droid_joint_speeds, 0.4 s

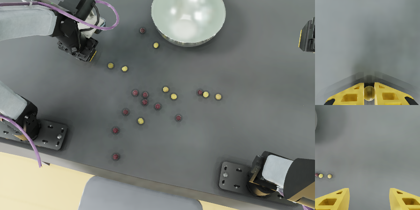R joints -7 73 87 -79 -5 -11, 268 -327 272, 42 4 -91, 9 -100 0, 39. L joints -17 88 42 -31 0 0, 260 230 13, 20 -6 -98, -30 -95 0, 7. Camera -157 -78 858, 34 7 -94, 23 -97 0

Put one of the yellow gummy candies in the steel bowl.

[0.41, -0.25, -0.62, 0.45, 0.02, 0.01, 0.70, -0.15, -0.25, 0.13, -0.05, 0.01, 0.00, 0.98]
